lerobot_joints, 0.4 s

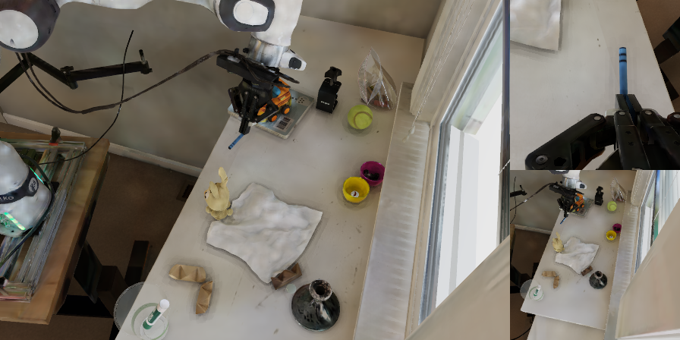R joints 29 29 -16 -82 -13 89 -42, 598 93 69, -25 -40 -88, -86 52 0, 7. Camera 656 -590 822, -3 60 -80, 100 5 0
{"j1.pos": 29.2, "j2.pos": 28.6, "j3.pos": -15.8, "j4.pos": -81.6, "j5.pos": -12.6, "j6.pos": 89.5, "j7.pos": -42.0, "grip.pos": 7}

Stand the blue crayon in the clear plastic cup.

{"j1.pos": 28.2, "j2.pos": 16.9, "j3.pos": -18.7, "j4.pos": -90.9, "j5.pos": -12.5, "j6.pos": 93.5, "j7.pos": -42.2, "grip.pos": 0}
